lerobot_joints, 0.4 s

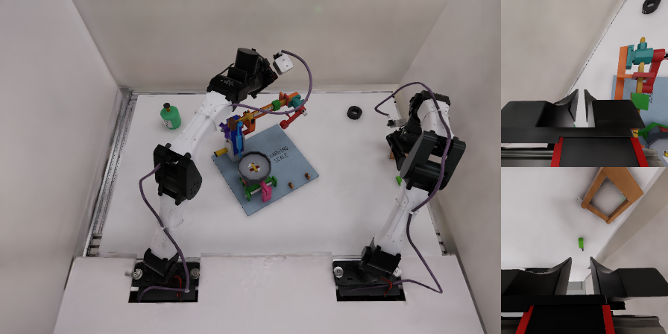R joints -23 129 113 -80 5 -31, 340 -483 71, -15 -4 -99, 16 -99 2, 38. L joints -30 127 133 -35 3 36, 545 11 268, 74 -47 -49, -68 -54 -50, 15. Camera -169 41 950, 50 1 -87, -1 -100 -1
{"right_j1.pos": -22.7, "right_j2.pos": 129.2, "right_j3.pos": 113.1, "right_j4.pos": -80.3, "right_j5.pos": 5.5, "right_j6.pos": -31.0, "right_grip.pos": 40, "left_j1.pos": -29.6, "left_j2.pos": 127.5, "left_j3.pos": 133.4, "left_j4.pos": -35.0, "left_j5.pos": 2.7, "left_j6.pos": 36.5, "left_grip.pos": 16}

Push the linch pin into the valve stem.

{"right_j1.pos": -22.9, "right_j2.pos": 130.7, "right_j3.pos": 113.0, "right_j4.pos": -81.8, "right_j5.pos": 6.1, "right_j6.pos": -31.6, "right_grip.pos": 41, "left_j1.pos": -29.6, "left_j2.pos": 127.5, "left_j3.pos": 133.4, "left_j4.pos": -35.0, "left_j5.pos": 2.7, "left_j6.pos": 36.5, "left_grip.pos": 16}
